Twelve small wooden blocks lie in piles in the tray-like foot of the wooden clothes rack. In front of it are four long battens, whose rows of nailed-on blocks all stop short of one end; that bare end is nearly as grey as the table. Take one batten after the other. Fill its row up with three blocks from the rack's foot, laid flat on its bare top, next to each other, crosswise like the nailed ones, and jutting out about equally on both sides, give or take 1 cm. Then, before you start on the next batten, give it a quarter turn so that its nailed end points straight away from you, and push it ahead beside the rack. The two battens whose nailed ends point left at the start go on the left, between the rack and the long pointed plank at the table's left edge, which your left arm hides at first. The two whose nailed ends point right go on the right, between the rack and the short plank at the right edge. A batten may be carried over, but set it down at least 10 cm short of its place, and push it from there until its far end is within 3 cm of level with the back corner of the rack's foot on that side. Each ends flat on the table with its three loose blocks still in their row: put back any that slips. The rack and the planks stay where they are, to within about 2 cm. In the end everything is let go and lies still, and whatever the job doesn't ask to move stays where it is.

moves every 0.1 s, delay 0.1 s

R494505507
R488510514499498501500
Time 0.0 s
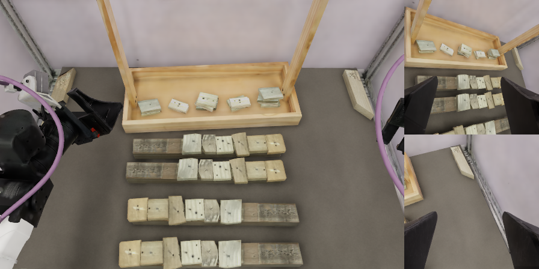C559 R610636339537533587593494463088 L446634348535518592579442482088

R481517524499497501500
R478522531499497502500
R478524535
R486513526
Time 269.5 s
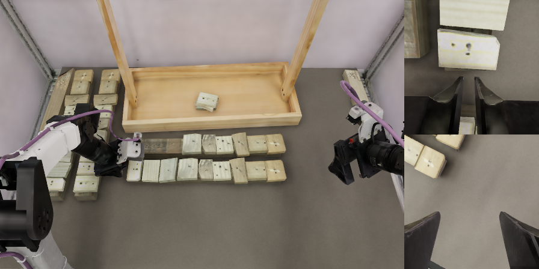C559 R584671336464572559586501551080 L441708344551586496504493400016

L494509503
L494509503
L494506503
L494503503
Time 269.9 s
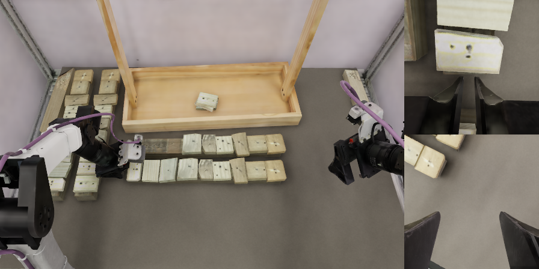C559 R584671336464572559586501551080 L441711344550586497504493400016

L494501503
L494500502
L494500502
L494500501
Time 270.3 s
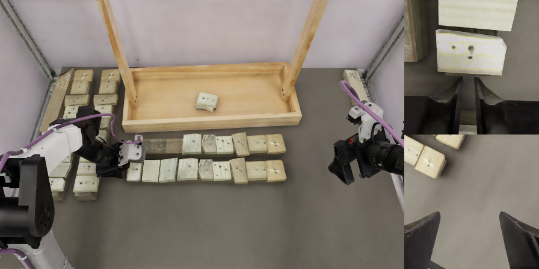C559 R584671336464572559586501551080 L441711344550586497504494400016

L494500501
L496500501
L498500500
hold
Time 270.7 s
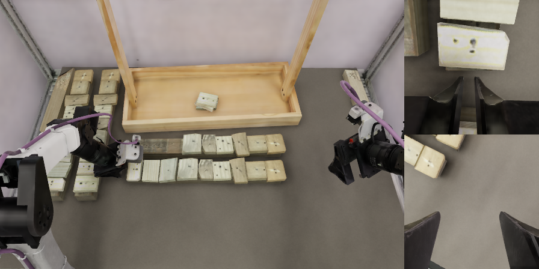C559 R584671336464572559586501551080 L440711345550586498504496400016

hold
hold
R500496499502500500500 L503498500501499500500
R499491498504500499500 L506496502502499500500
R497495499502504499500 L512494503
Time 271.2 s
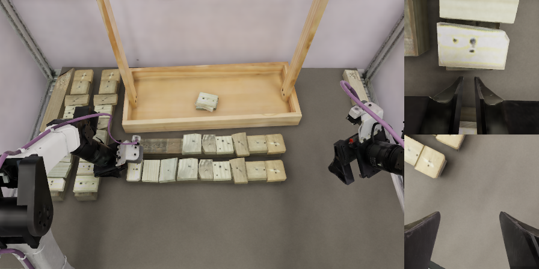C559 R584671336464572559586501551080 L440712345550586498504496400016

R494499500499507499500 L518490505504499500500
R491507502495514499500 L529487506505499499500
R488513504491520498500 L538485506505499499500
R488513504491526497500 L544483507505498499500
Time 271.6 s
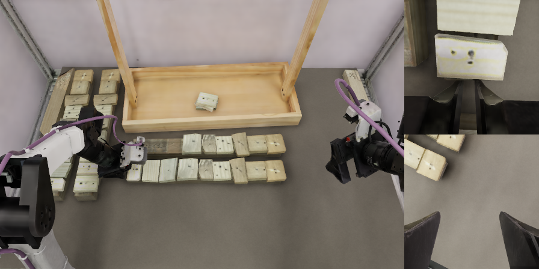C559 R581671337469574560589501545080 L444713345549587498503496400016

R491511505491530497500 L550482507505498497500
R494510506491533497500 L554484506504498496500
R495509506491535497500 L555484505504498495500
R494509507491535497500 L554483506504498495500
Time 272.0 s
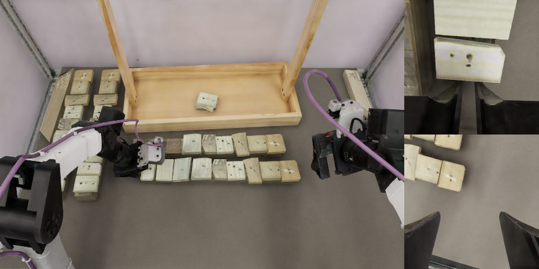C559 R575674337484581557597502524080 L456712345548588499503497400016

R494506508492535498500 L555483506504497495500
R494503507493535498500 L556483508504497495500
R494502506493535498500 L557482510504497494500
R493503504492535499500 L558482513504498494500
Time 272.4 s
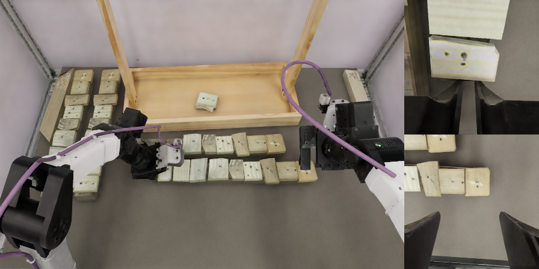C559 R570677339499586551600503498080 L468711343548588498503497400016

R492504503491534499500 L558484514504498494500
R493505501491534500500 L553486513504498494500
R492505500491534500500 L547487512504498494500
R492506499492533500500 L532493510502498495500
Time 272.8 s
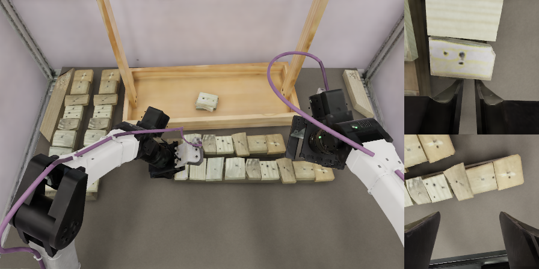C559 R566679341508590543596504474080 L478710343548588498503496400016

R491505498492533500500 L520500509500498496500
R490506498492532501500 L509495508500498496500
R490506497491532501500 L503488507501499496500
R490506497492532502500 L493473507502499495500
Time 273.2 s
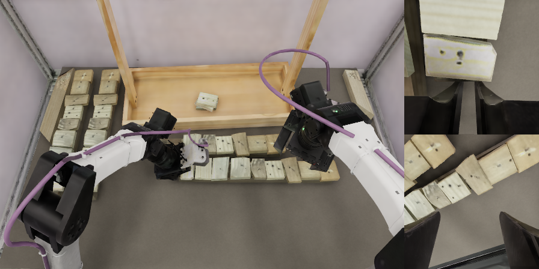C559 R561681342515593533585505448080 L481712343547588497504494400016

R491506496492531502500 L485462505503500495500
R495504495494524500500 L486460506503500495500
R495503495494522500500 L494447507505500495500
R493503495494521501500 L504438506505502494500
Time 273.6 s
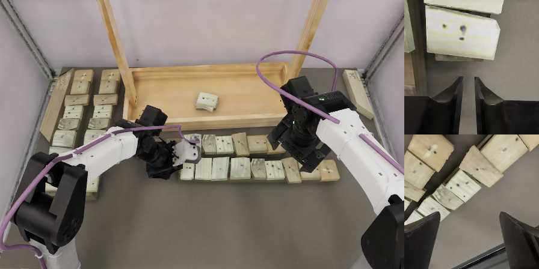C559 R558683343517596523569504428080 L475709343546589496507492401016

R493503496494519501500 L508438505504502494500
R491505495494520502500 L503435502504498494540
R490506495494521503500 L497436497503495494540
R490505495494519503500 L494441495502493494540
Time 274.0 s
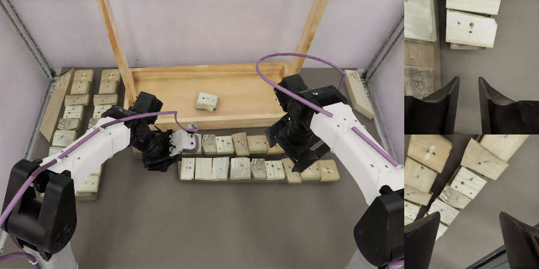C559 R555684343517597516555504417080 L474697345548588498506495400040

R488505496494521504500 L483446494503486493526
R486506496494524505500 L475451493503480491521
R489504495494519503500 L480463493502483492510
R488505495494520504500 L477471491502480492500
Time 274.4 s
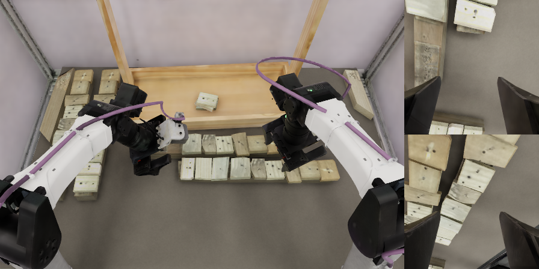C559 R551685344513599511538505408080 L467685344550586506518497402079

R487506495495522504500 L477479491501479491500
R484510496495525506500 L470483489501475491500
R483513496495527506500 L466478493505472490500
R486525496495524505500 L467473498508471490500
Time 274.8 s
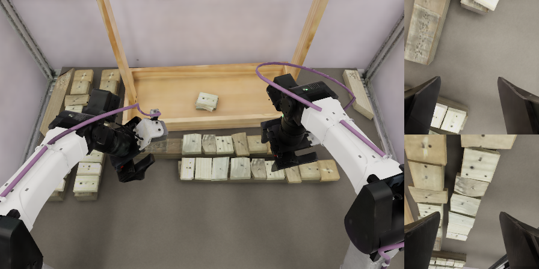C559 R546686345507600507516506401080 L455682339550585517541494409079

R489536495495520504500 L468474499509472490500
R494539494495514501500 L467476500509472491500
R496535497497508500500 L466478500509472492500
R498522499498505499500 L466479499510472492500
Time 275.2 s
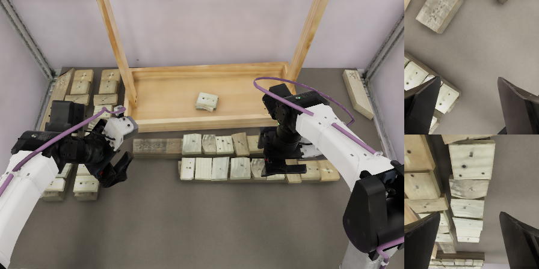C559 R543694343503600503501503400080 L444679336548582532561495421079

R500514498499502499500 L465478500510472493500
R501508497498502498500 L463478501511471494500
R502508494497501497500 L464479502510473495500
R503507492496501497500 L473483504509479497500
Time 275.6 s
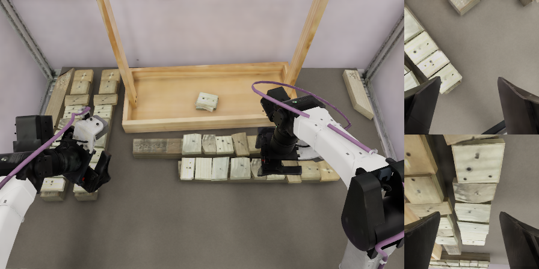C559 R542697345502600505499505400080 L432676333541577549580495440079

R503507492496501497500 L477484504509482498500
R503507492496500497500 L480485505508485498500
R503506493497500497500 L480486504508485498500
R504504494497500497500 L481484505508486499500
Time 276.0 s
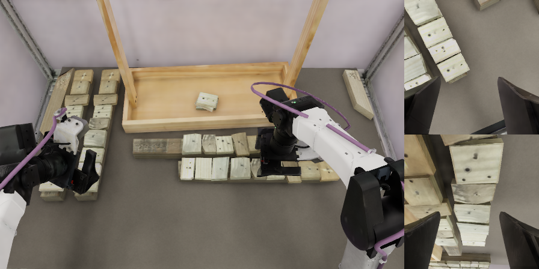C559 R542698345502600504498504400080 L425674331533575557589495455079

R504502496 L486486506508489499500
R503500498 L488486506508490500500
R502499499 L489487507508491500500
R501499501 L489486506508491500500
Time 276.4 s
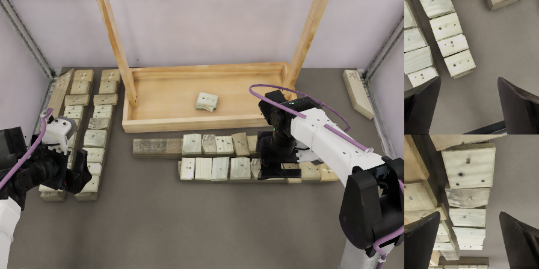C559 R543699343504600501498501400080 L420673330528574561593495464079

L488486506508491500500
R500499502 L488486506508491500500
R499498502 L491487507507493500500
R499498502 L494487508507495500500
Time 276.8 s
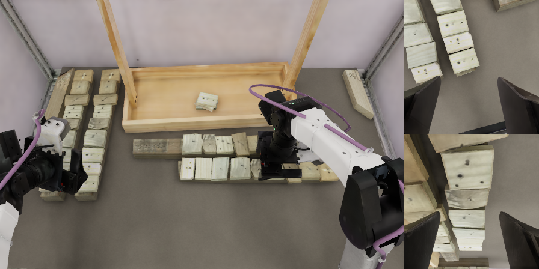C559 R543699343505600501498501400080 L418673330525573564595495469079

R499498502 L496487508507497501500
R499498502 L496488508507497501500
R499498502 L497487508507497501500
R499498502 L496488508507497501500
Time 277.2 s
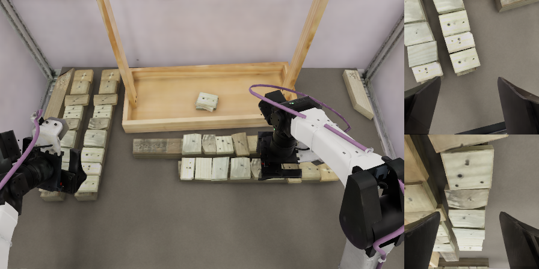C559 R543699343505600501498501400080 L417672330524572565595495470079

R500499501 L497489507506498501500
L498492506504499500500
L499496503
L499499502
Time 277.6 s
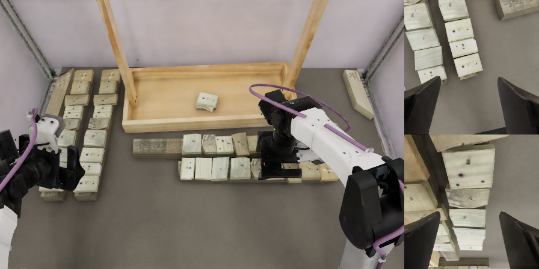C559 R543699343505600501498501400080 L417670332522569569596497472079

hold
hold
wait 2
R497506499
R494513498
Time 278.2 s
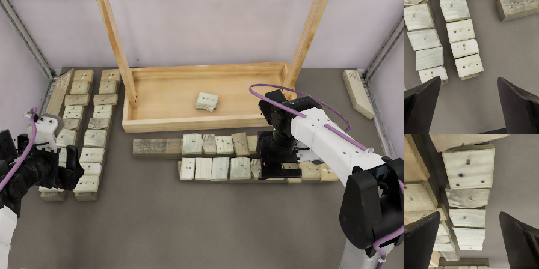C559 R543699343505600501498501400080 L416670332522569569596497472079

R494520498
R494524497 L501498500
R496524499 L501498500
R497521501 L501498500
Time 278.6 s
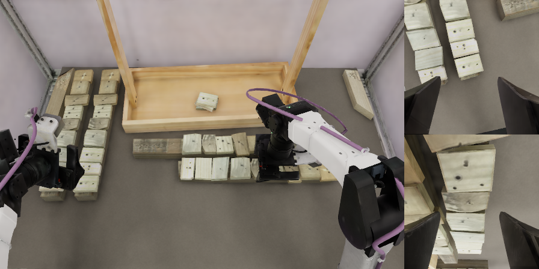C559 R542703343504600501499501400080 L416670332522569569596496472079

R497517501 L501498500
R498515500 L501498500
R498515499 L500498500
R499516498 L500498500
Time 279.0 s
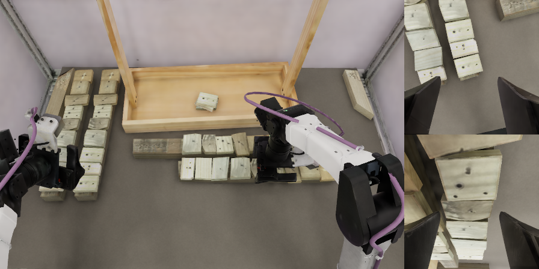C559 R541706343504600502498502400080 L417670332523569569596496472079

R499517498
R499514498
R499511498
R499508498
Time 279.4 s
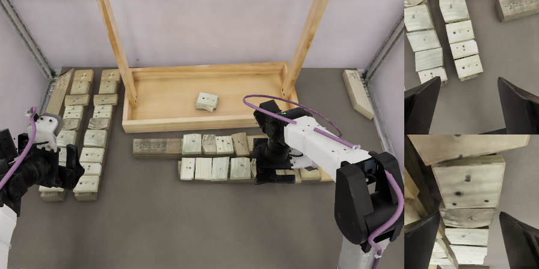C559 R541709344504600502498502400080 L417670332523569569596496472079

R499507497
R500507497
R500507496
R500506497
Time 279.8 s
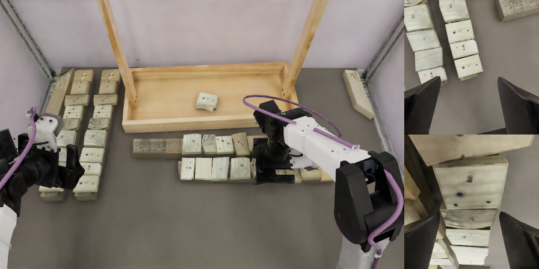C559 R541709344504600503498503400080 L417670332523569569596496472079

R499504498
hold
hold
hold
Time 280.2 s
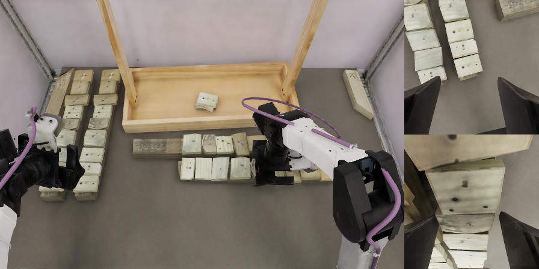C559 R541711343504600501498502400080 L417670332523569569596496472079

hold
hold
R501499500501500500460
R500499500501500500460
R501499499500500500460
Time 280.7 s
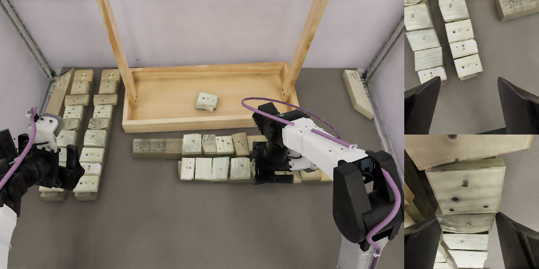C559 R541711344504600502498503400060 L417670332523569569596496472079

R501499497499500500460
R501499497499500500460
R501499498500500500460
R500494499501500501490
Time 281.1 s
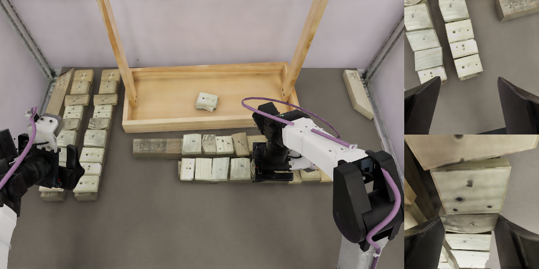C559 R541711344504600502498503400060 L417670332523569569596496472079

R500488500503500502490
R500483500503500501490
R500478500
R500468500501500501490
R500458499
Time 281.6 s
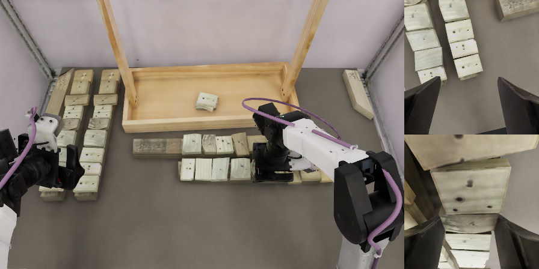C559 R541711343505600502498502400060 L417670332523569569596496472079

R499446501501499501490
R497436506503500502490
R496428510505499503490
R497425508506499503490
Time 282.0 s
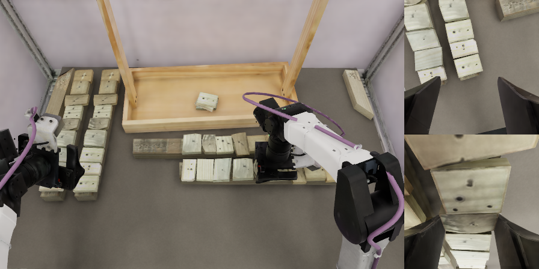C559 R542704341507600497498497400060 L417670332523569569596496472079

R503430506505493503490
R509437505505487502490
R515449506504480502490
R519461508504475502490
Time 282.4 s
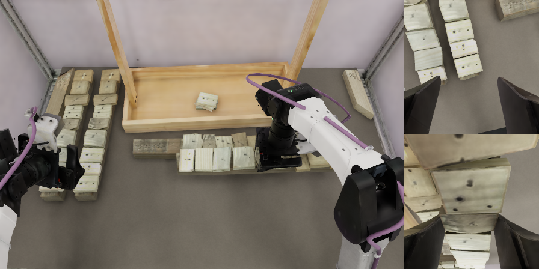C559 R542689344506600498506498400060 L417670332523569569596496472079

R524470510504473502490
R526477512504472502490
R528481514504470502490
R529484515504469502490
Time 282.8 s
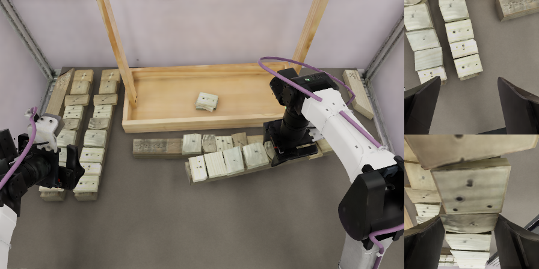C559 R550685346505600499528498404060 L417670332523569569596496472079

R531484516504469502490
R533484516504469502490
R535484517505469502490
R537484516505469502490
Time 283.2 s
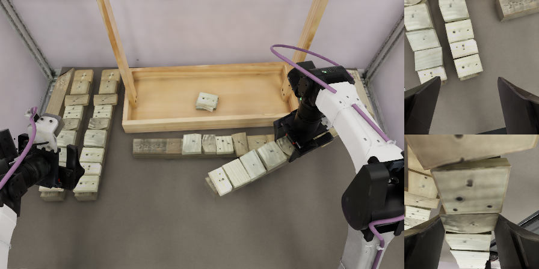C559 R560685349505600500551498414060 L417670332523569569596496472079

R540485515505469502490
R541485516505468502490
R544486516505468502490
R545486516505468502490
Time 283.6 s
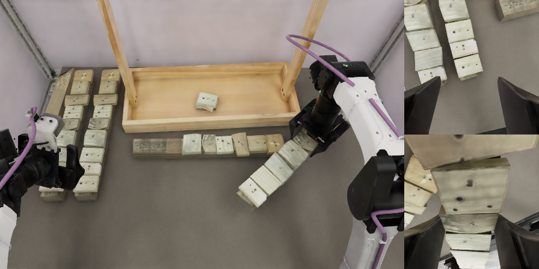C559 R571686352505600501569497427060 L417670332523569569596496472079

R532486512504475502490
R532486511504476502490
R534487510504475502490
R528486509504479502490
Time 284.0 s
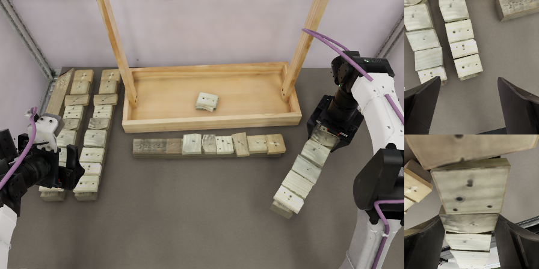C559 R583687355504600501584498446060 L417670332523569569596496472079

R534488509505478502490
R540489508505478501490
R535488507505480501490
R539489507505479501490
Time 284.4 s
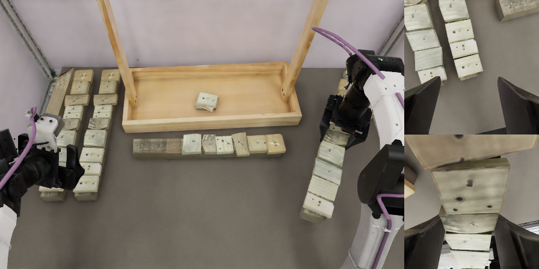C559 R594688356502600501592499462060 L417670332523569569596496472079

R541490506505477501490
R535489506505479501490
R539492506505479501490
R541494506505478500490
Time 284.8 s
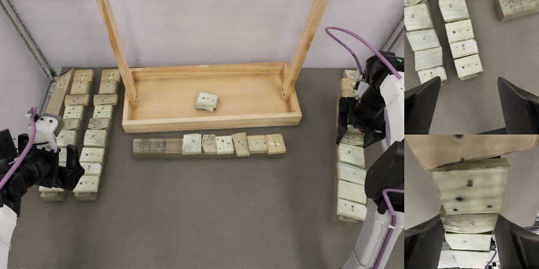C559 R603690357501600501597500476060 L417670332523569569596496472079

R537494507505479500490
R531499510506483500490
R523501514506486500490
R514499515507490500490
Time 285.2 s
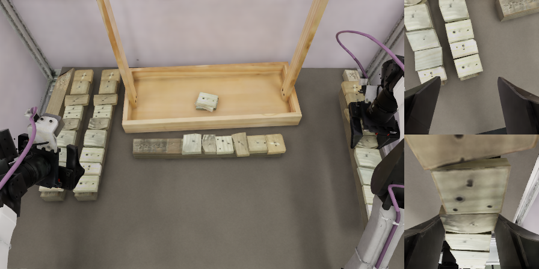C559 R614694356499600499600501492060 L417670332523569569596496472079

R510499518507492500490
R508497518508495499490
R508496517508496499490
R508495516508497499490
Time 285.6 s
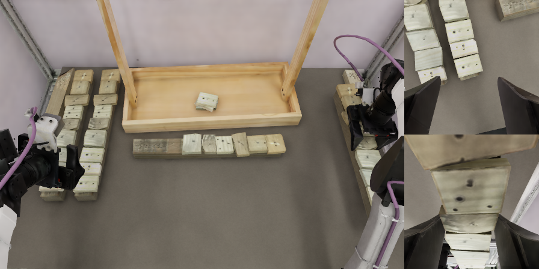C559 R615698358498600499600502498060 L417670332523569569596496472079

R507493515507498499490
R506494513507498499490
R506495513506499499490
R507495514507498499490
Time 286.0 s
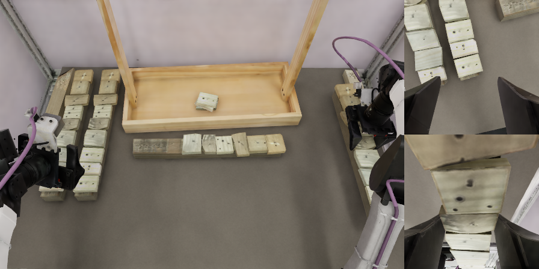C559 R615700359498600500600502499060 L417670332523569569596496472079

R506494513506498499490
R506493511506498499490
R505490510506499499490
R505487510506499499490
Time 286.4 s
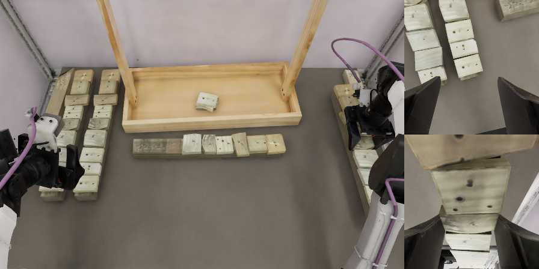C559 R615702360498600500600502499060 L417670332523569569596496472079

R505487509506499499490
R505486509506499499490
R505487509506499499490
R504487508505499499490
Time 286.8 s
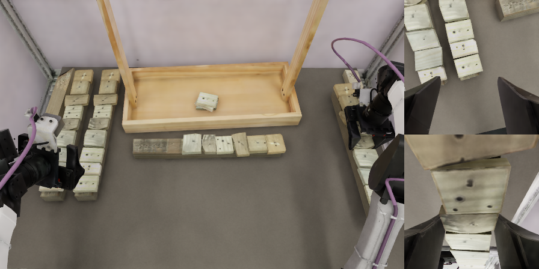C559 R616702362499600502600501500060 L417670332523569569596496472079

R504490505504500500490
R502493502
R501496499
R500497499
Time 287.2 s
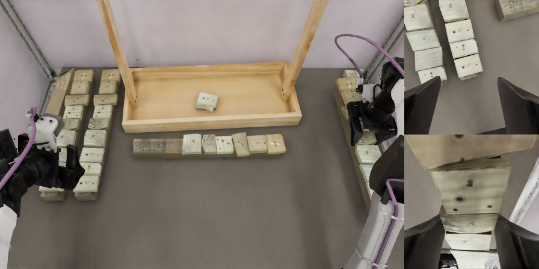C559 R617700363499600505600501500060 L417670332523569569596496472079

R499497499
R498497499
R499497499
R498503499
R496508499
R496516498
R496519499
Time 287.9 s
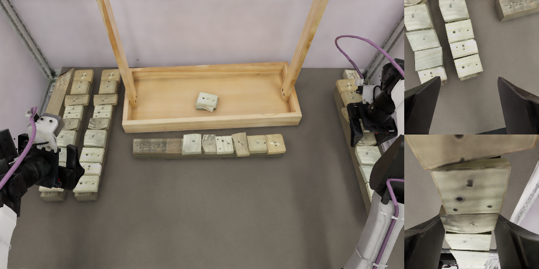C559 R617702362498600504600502500060 L417670332523569569596496472079

R498513502
R499508505505500499490
R500506506505501499490
R499505505504501499490
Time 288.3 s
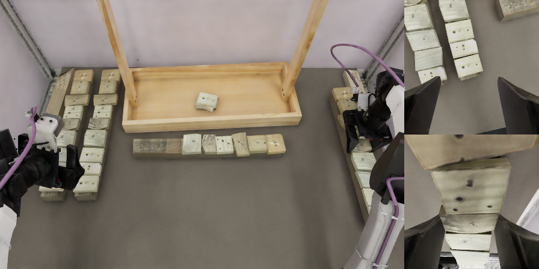C559 R616709361497600503600503500060 L417670332523569569596496472079

R499504505504500499490
R499502503503500499490
R499504502
R499503502
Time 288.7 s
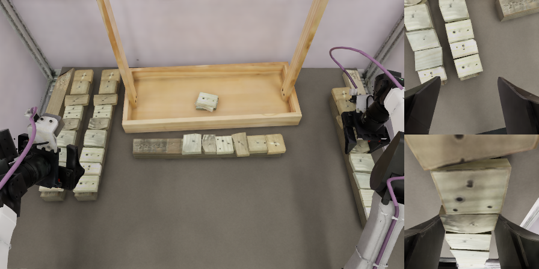C559 R616711362498600504600502500060 L417670332523569569596496472079

R498504501
R498503500
R498503500
R498503500
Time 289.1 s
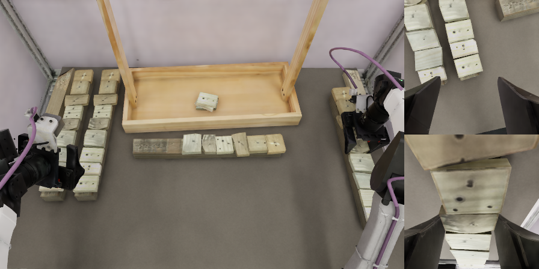C559 R616711362498600505600502500060 L417670332523569569596496472079

R498503500
R498503500
R499503500
R499503499
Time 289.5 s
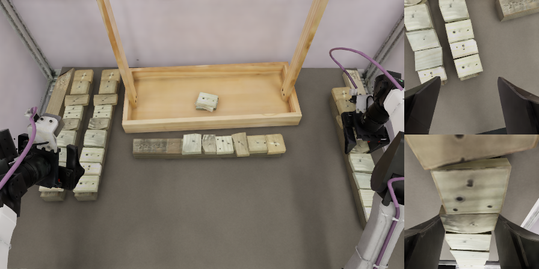C559 R616711362498600506600502500060 L417670332523569569596496472079

R500503499
R500503499
R500503499
R500503499
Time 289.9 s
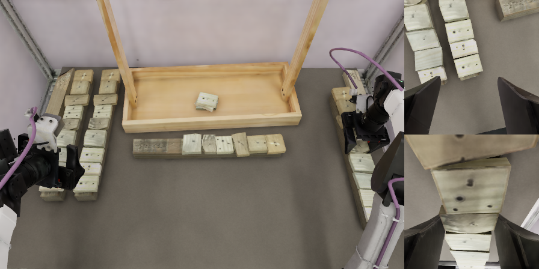C559 R616711362498600506600502500060 L417670332523569569596496472079

R500503499
R500502499
R500503499
R500502499
R500502499
R500502499
R500502499
R500502499
R500502499
R500502499
R499502499
R499502500
R499502500
R500502500
R500502499499501500517
R500502499499501500517
R499502500499501500516
R499502500
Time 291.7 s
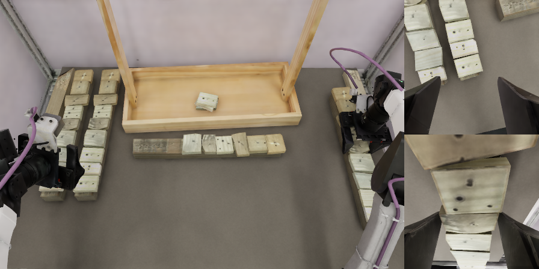C559 R616711362498600506600502499076 L417670332523569569596496472079

hold
hold
hold
R501490503503499499500
